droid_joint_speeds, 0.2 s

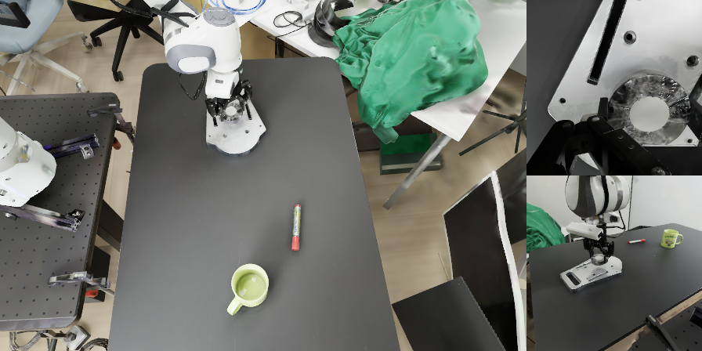R joints 37 39 -13 -120 18 157 70, 526 211 59, 0 0 -100, 87 50 0, 72. Camera 582 -455 927, 3 46 -89, 100 -6 0

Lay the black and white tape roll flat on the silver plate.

[-0.07, 0.22, 0.08, 0.10, 0.05, 0.12, -0.04, 0.64]
